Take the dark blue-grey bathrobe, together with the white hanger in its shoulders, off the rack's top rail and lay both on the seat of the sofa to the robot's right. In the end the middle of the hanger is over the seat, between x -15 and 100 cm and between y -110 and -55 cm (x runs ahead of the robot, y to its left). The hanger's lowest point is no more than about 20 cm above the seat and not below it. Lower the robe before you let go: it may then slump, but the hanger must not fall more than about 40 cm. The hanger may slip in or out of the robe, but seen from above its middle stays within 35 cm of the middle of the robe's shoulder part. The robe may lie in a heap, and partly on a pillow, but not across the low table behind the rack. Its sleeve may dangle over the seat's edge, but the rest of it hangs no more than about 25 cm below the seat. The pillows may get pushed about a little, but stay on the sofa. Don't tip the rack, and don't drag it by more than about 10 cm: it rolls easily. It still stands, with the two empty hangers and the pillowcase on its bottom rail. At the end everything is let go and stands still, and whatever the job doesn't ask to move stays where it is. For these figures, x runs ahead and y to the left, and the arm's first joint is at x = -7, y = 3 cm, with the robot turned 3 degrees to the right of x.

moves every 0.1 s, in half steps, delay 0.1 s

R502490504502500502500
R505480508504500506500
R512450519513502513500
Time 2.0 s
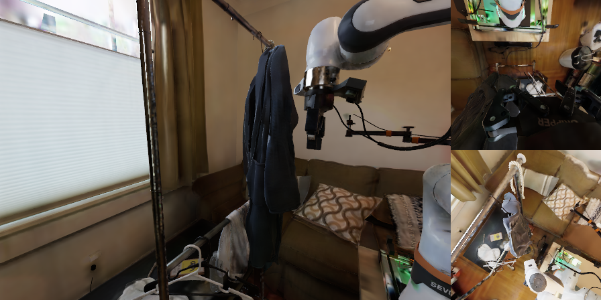C510 R563527374493599486443484420085e670472320

R517422531520504520500
R526388546531506530500
R533366553535508537500
R539356557540508541500
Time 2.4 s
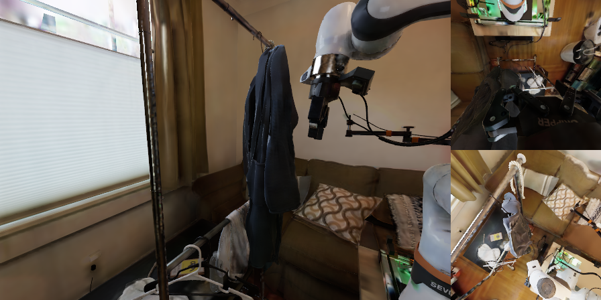C510 R564515378482598497442486420085e674476316

R541354559542506541500
R541354559542506541500
R539356559541506539500
R537358561539506537500
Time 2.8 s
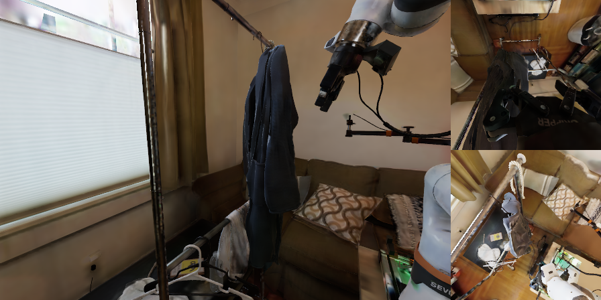C510 R570493386461591516441489420085e682484310

R535358563539506537500
R535358563541506537500
R535356563541506537500
R537358561541506535500
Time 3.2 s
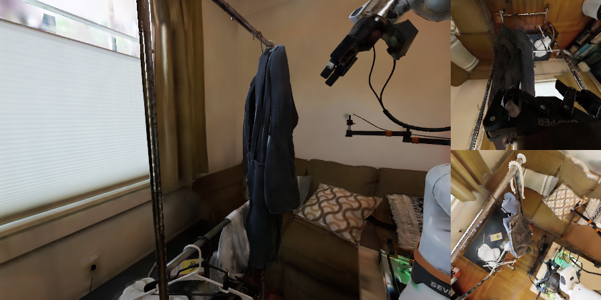C510 R574472394445577534440492420085e685489307

R537358561541508535500
R532358566539508535500
R528360570539508535500
R519364579539508535500
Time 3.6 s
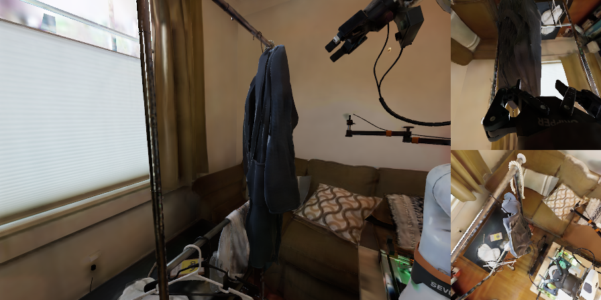C510 R578451402433556549438495421085e687492305

R511368585539508535500
R496376597539508533500
R481384606539506533500
R463410607532504525500
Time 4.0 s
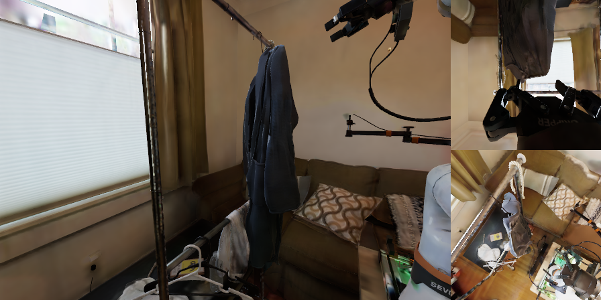C510 R580432414427531560436497423085e686490308

R448436603526502520500
R440452593521500516500
R451464566517500511500
R451470562515498511500
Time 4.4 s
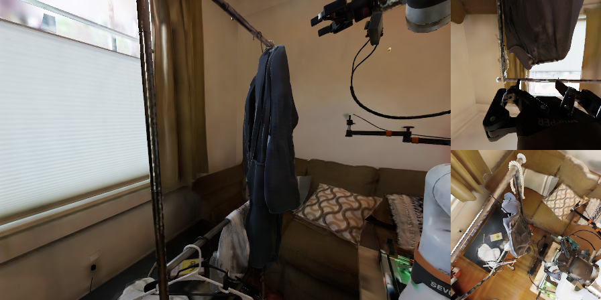C510 R573425428425517564435498424085e683483314

R449470564515498511500
R448468569515498513500
R453472558513498509500
R456474554511498507500
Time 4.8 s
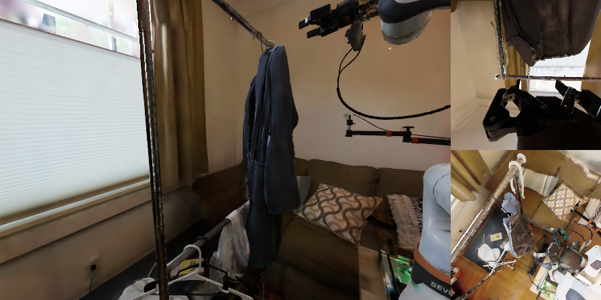C510 R567423436425510565435498424085e680478320

R462472547511498507500
R467470543511498507500
R471472537511498507500
R475476532508498505500
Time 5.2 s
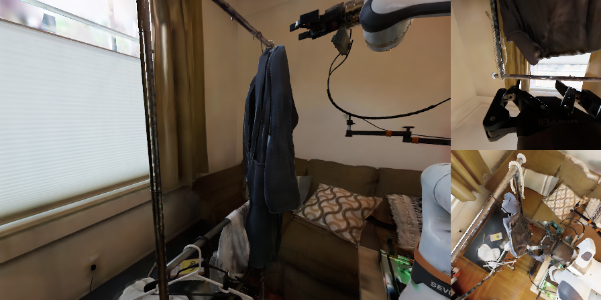C510 R562422442425505565434499424085e677474325

R478478528506498503500
R486478519506498503500
R486478519506498503500
R485478517506498503500
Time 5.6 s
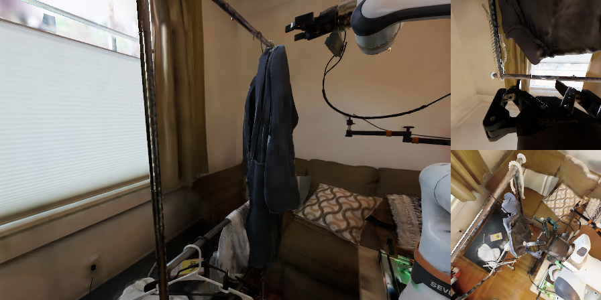C510 R560421444425504565434499424085e675473328

R484480519506498503500
R484480519506498503500
R487482517506498503500
R491482513504498504500
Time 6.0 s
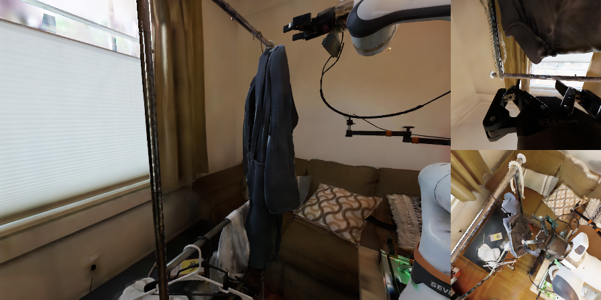C510 R559420446424502565435499424085e674472330

R495482508
R495482506
R497484506
R495484506
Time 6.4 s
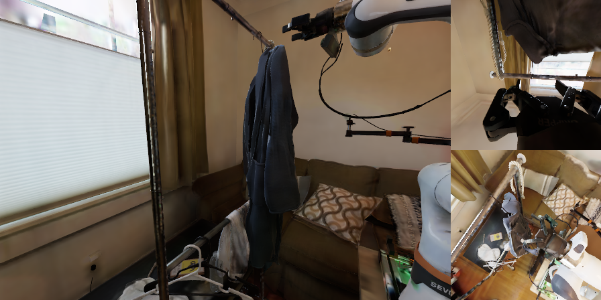C510 R558420447424501565435499424085e674471331

R495488506
R496492504
R498496502
hold
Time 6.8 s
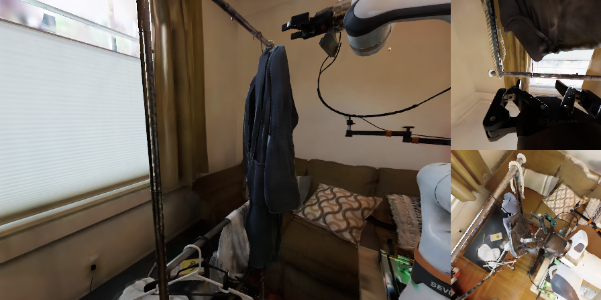C510 R557418448424500565435500424085e674471332

hold
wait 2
R494502504500500500495
R489504511500500500495
R470508529500500500481
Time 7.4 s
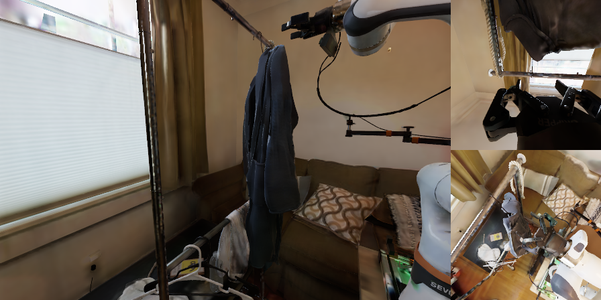C510 R557418448424500565435500424080e673470333

R454510544500500500486
R437512560500500500468
R429510566500500500477
R444504553502502500484
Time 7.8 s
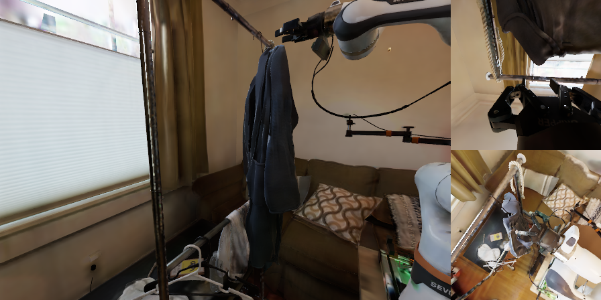C510 R550421454423500564436499423054e669468338

R450498548502502500485
R459494540502502500492
R471494533500502500493
R474494528500500500491
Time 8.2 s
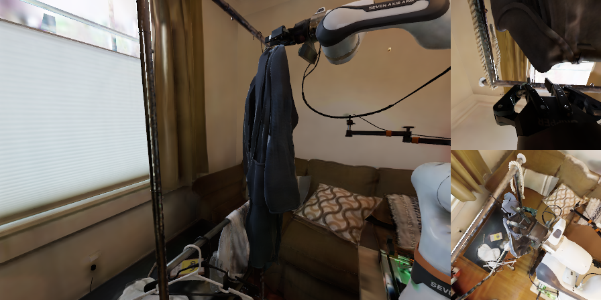C510 R544422460424500565435500424038e663465344

R478494526500500500491
R480494524500500500493
R482494522
R484494519
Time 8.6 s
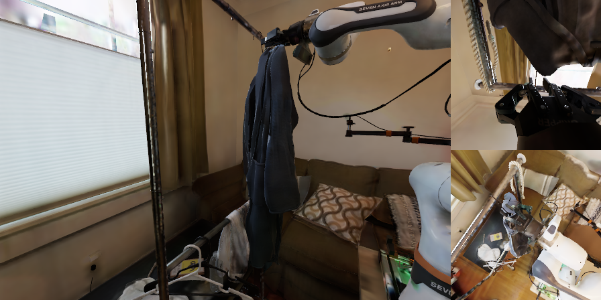C510 R540422463424500564436500424029e659464347

R483496517500502502496
R485496517
R485498517
R491498515500500500475
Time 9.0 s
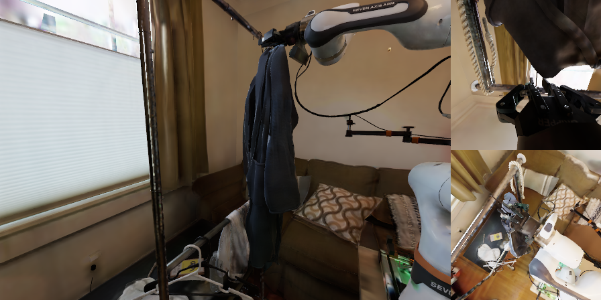C510 R537422465424500565435500424025e657464349

R497496510500500500475
R501496508500500500478
R502496506498500500487
R500498502498500500495
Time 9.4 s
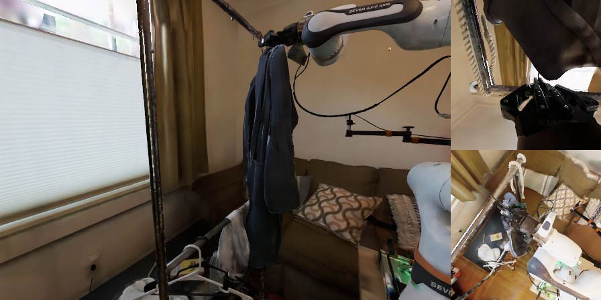C510 R537421466424500565435501424005e656464350

R500498502498500500495
hold
hold
hold
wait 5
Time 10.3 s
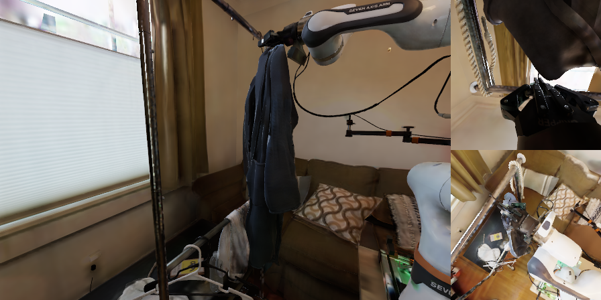C510 R537421466424500565435500424005e656463350

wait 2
R502492496
R501488492
R500476482
R500466472
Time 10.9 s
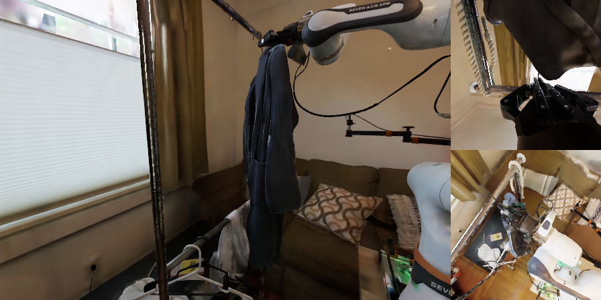C510 R537421466424501564436500424005e655463349

R497454462
R496444454
R500432450504502506496
R506424449507504507496
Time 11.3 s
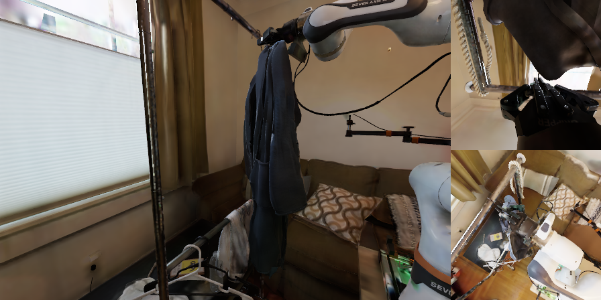C510 R535420463423504564436500423005e655463347

R518424446506506505496
R525428444506508505496
R544432432506512505496
R559434419506514505496
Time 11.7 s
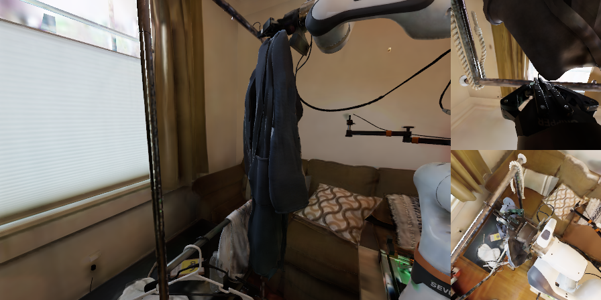C510 R535415456424504565435499424005e654463341

R575440409506520505496
R586450404506526503496
R575464417506522503496
R580474423506530501496
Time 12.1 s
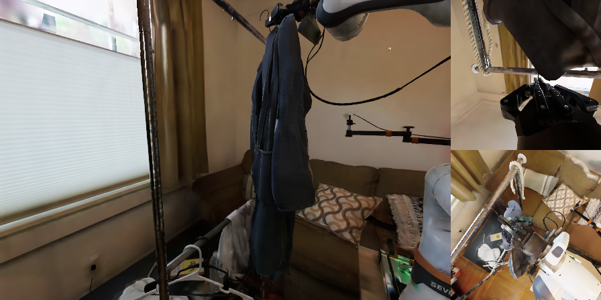C510 R543408447431503572428499431005e654464329

R581482431508536501496
R570484444508534501496
R564486448508534501496
R558486453508532501496
